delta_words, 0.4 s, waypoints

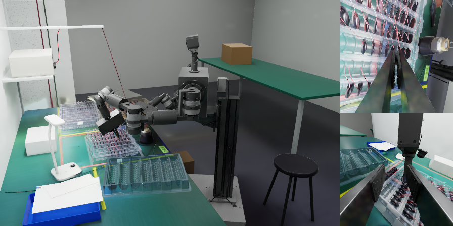R -229 678 1715, -59 30 -75, -80 -16 57, 33. L -324 752 1679, 21 87 45, 79 -42 44, 2. Base. Camera 865, 0 34 94, 100 0 0

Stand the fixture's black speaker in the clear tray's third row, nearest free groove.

R right 0 tipaway 0 close 1 L left 76 up 5 near 20 tipnear 15 cw 10 tipleft 20 close 2 B500500499
